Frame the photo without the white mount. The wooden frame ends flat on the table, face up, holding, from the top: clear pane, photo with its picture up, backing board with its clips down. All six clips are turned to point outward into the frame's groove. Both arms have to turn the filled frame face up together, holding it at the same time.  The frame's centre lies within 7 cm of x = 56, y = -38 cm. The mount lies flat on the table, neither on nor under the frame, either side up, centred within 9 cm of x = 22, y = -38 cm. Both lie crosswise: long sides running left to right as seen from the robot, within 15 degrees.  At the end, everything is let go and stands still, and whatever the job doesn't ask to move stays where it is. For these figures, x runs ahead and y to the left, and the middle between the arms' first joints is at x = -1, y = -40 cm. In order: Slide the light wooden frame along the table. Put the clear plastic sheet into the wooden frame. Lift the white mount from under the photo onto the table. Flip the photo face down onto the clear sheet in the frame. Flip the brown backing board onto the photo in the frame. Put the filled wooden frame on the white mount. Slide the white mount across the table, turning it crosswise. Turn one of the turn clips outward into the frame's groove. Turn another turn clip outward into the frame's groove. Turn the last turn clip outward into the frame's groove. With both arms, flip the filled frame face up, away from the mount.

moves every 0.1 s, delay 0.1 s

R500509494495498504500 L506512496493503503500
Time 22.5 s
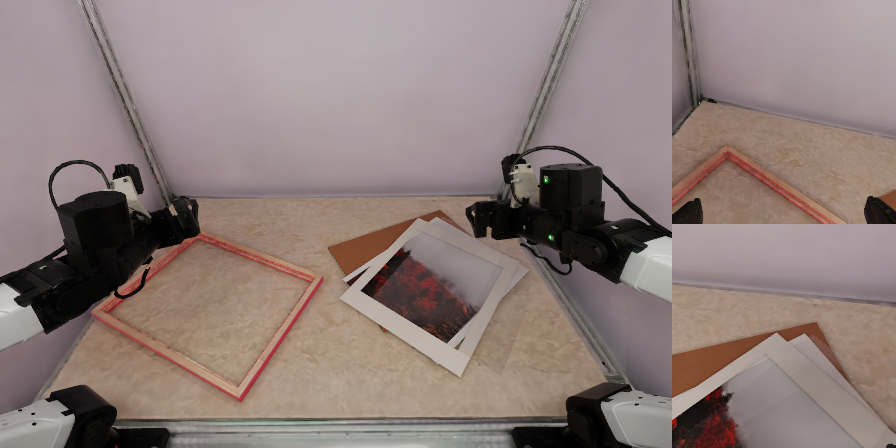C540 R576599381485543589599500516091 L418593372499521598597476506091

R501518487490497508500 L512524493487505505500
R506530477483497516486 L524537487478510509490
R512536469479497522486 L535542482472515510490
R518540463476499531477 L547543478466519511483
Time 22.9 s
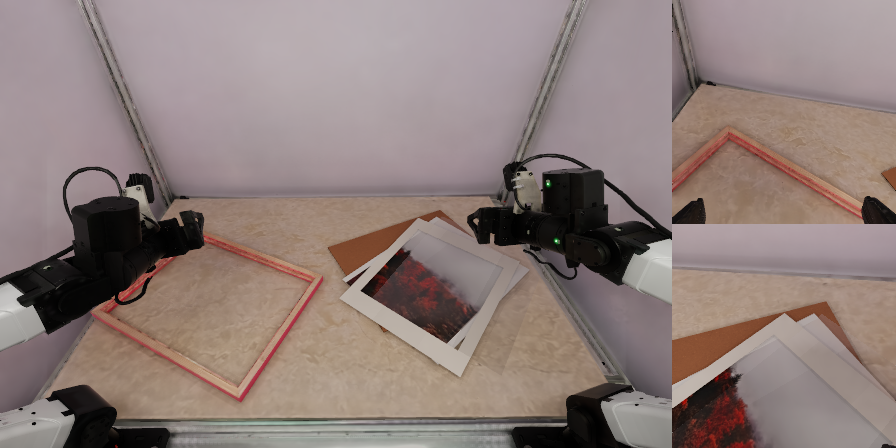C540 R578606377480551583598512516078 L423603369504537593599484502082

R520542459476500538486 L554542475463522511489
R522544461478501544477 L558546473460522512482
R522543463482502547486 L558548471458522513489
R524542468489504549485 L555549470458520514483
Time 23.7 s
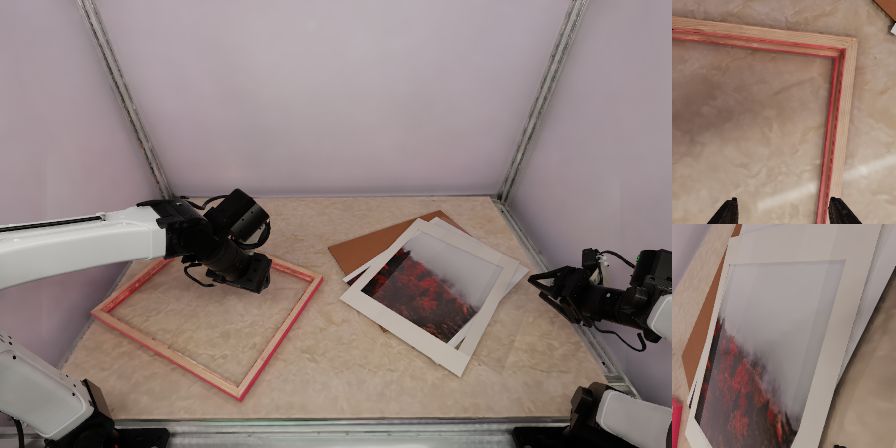C540 R605639357458550576554581477045 L459634358512594531594499466049

R512526497509508526500 L537542481467511514500
R505519501508504514500 L526535487475509511500
R503513503508501505500 L520528493480507508500
R502508505507499500500 L512521498489505504500
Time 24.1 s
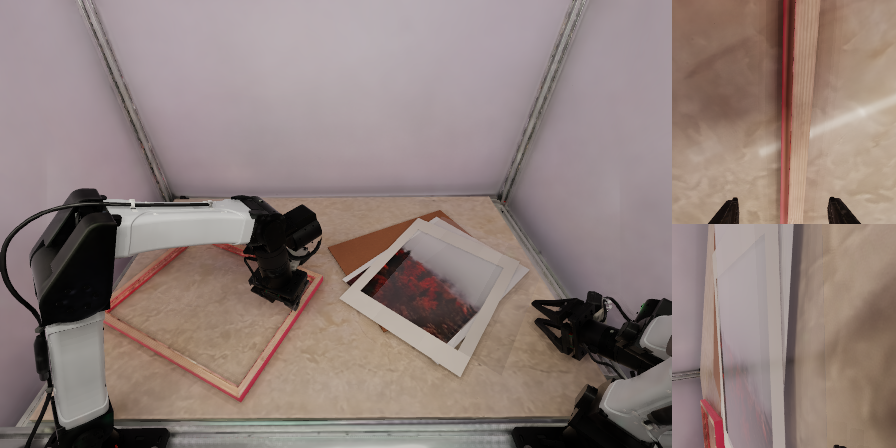C540 R606651355454541579531590471045 L470649356501600504591500459049

R500508503506498500500 L508516501495503501500
R499506502504498501500 L503512499498503500500
R498505501504498501500 L502511499
R498503501504498501500 L500514497
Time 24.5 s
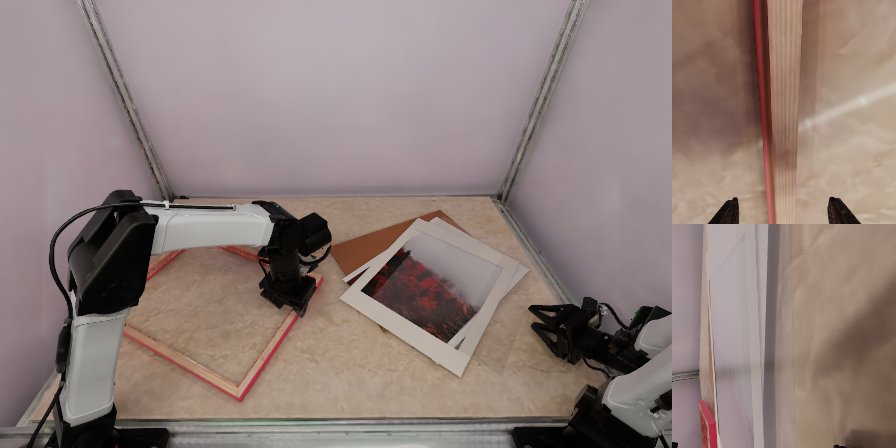C540 R607655355454540579531591472045 L472653357501600501591500458049

R498503500504499501500 L497516496497502502500
R497505498501499502500 L497514496497502502500
R497507497499500503500 L498513496497502502500
R497507496497500503500 L497511495497502502500
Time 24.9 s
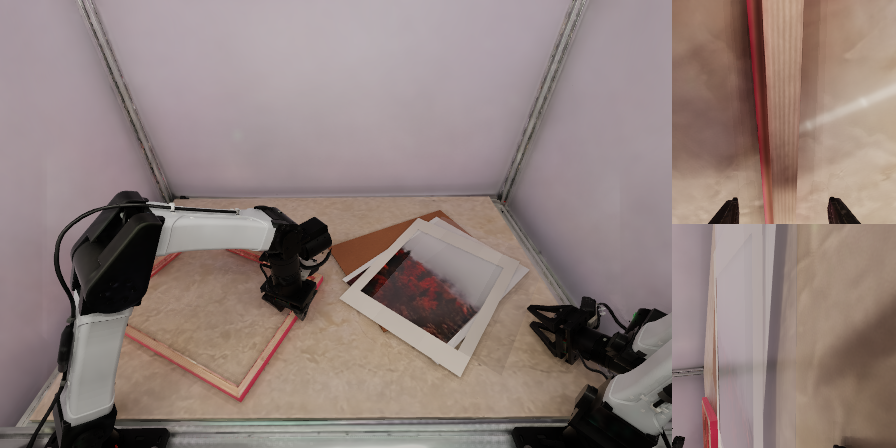C540 R606655356453536580531592477045 L472656357500600501591500458049

R497507496497501502500 L496510495497502502500
R498507496496501502500 L496508495497502502500
R498507496496501502500 L496506495497502502500
R498507496496501502500 L497505495498502502500
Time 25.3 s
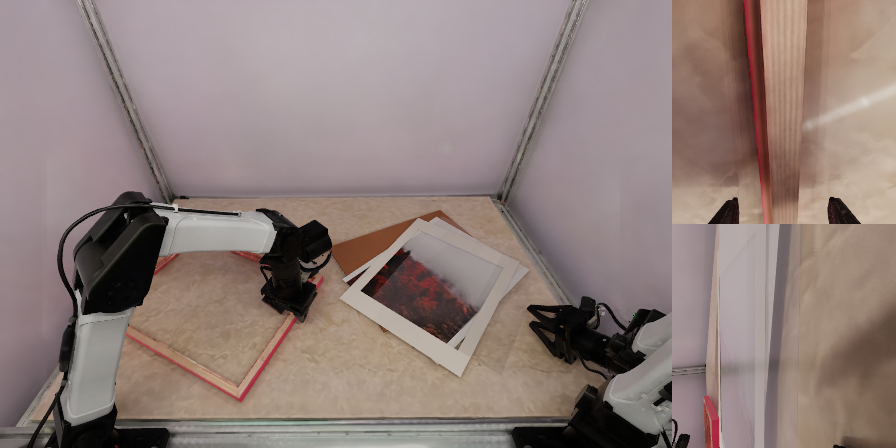C540 R606655356452535580531592478045 L472657357500600500591500458049

R498507496496501502500 L497505495498502502500
R498507496496501502500 L497505495498502502500
R498507496496501502500 L497504496498502501500
R498507496496501502500 L498503497
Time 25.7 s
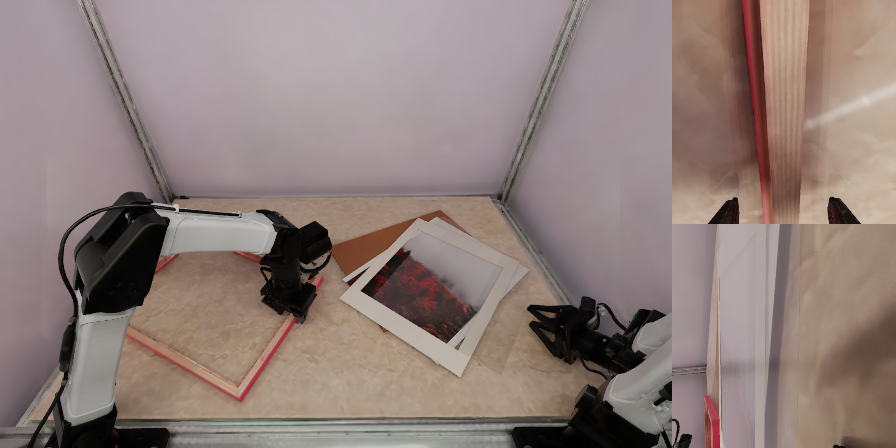C540 R606655356452535580531592478044 L471658356499600500591500458049

R498507496496501502500 L499501497
R498507496496501502500
R498507496496501502500
R498507496496501502500
